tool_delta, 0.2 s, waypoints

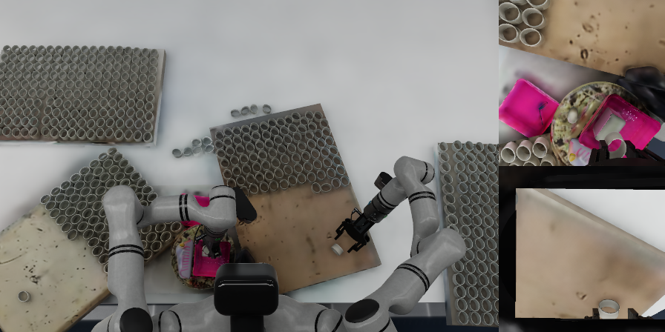R 269 1255 268, -39 85 -35, 68 1 -73, 45. L -130 1213 242, -20 98 -10, 48 1 -88, 28. Camera 1341, -1 93 38, 100 1 0

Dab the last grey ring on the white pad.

R501500522500499500501 L507502517499500500494
